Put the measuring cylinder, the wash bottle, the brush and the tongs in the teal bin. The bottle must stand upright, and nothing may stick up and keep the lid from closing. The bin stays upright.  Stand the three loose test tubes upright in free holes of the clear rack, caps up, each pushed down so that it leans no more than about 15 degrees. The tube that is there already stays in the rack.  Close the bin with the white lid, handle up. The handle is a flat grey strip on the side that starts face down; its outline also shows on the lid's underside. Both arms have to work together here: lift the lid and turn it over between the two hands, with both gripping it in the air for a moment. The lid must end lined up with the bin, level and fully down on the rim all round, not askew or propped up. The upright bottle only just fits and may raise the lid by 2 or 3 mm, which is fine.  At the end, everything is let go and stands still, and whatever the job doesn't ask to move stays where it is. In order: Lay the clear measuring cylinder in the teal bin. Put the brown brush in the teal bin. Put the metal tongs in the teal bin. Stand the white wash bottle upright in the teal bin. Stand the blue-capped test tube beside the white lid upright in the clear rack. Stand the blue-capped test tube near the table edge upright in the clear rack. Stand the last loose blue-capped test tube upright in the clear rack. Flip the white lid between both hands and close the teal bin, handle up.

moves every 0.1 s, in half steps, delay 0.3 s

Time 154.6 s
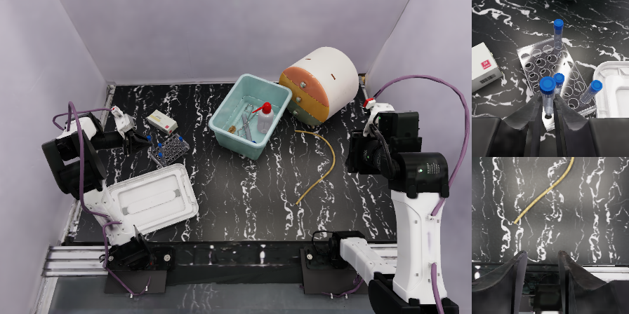C560 R574662340499576565600500502033 L424711390588529537539501408011

L499484503506496491490
L502486503505498494490
L503492501
L500494500
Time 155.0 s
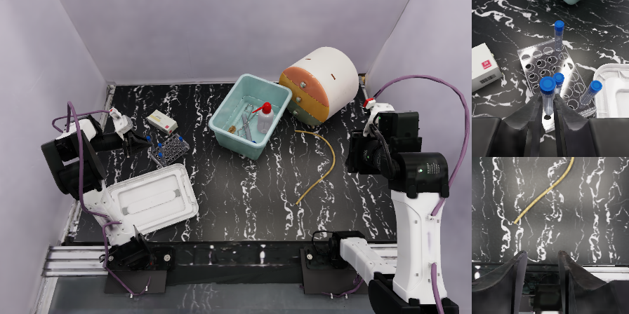C560 R574662340499576565600500502033 L424711390588525539541500409011

L500496500
hold
hold
hold
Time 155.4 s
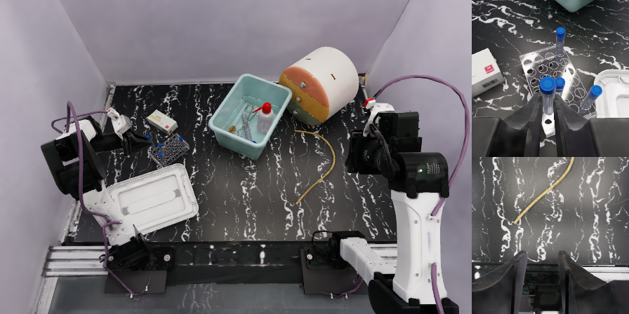C560 R574662340499576565600500502033 L424710390589522540541500409011

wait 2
L496502498501502504490
L493510497500502507490
L493514497498500508490
L493520497497500507490
L493526497496500505490
L493524497495500506490
